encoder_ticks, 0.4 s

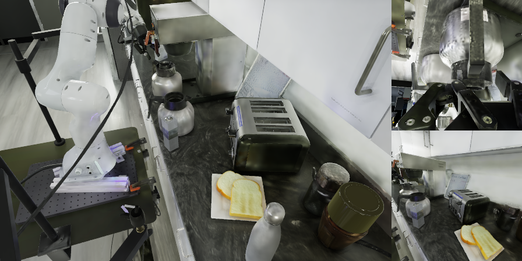R joints 57 35 15 -78 -38 74 141, 349 466 192, 28 -69 -67, 93 38 0, 53. Camera 178 -796 737, 23 72 -65, 95 -31 0
2698,2450,2219,1162,1614,2888,3654,53

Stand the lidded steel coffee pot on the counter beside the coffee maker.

2651,2392,2213,995,1604,3012,3663,52
